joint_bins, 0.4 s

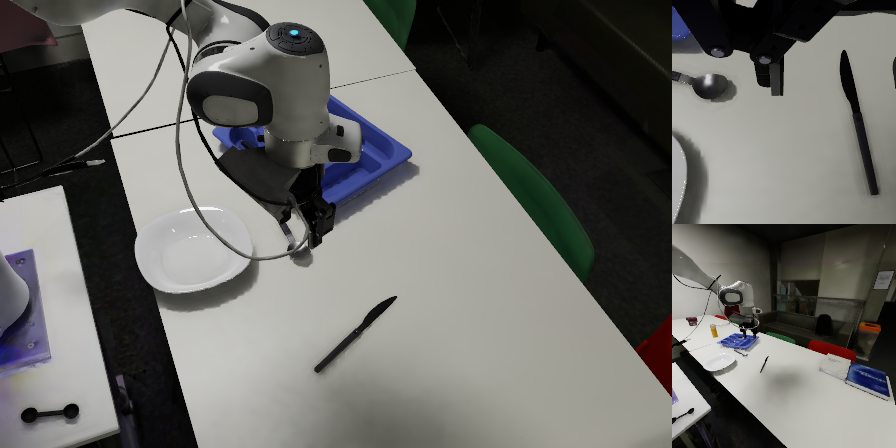R joints -2 5 -22 -124 3 128 -47, 498 -218 253, -2 1 -100, 36 -93 -2, 66. Camera 246 -993 1111, 26 64 -72, 93 -37 0

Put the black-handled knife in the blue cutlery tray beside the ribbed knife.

121 154 130 138 140 142 111 172
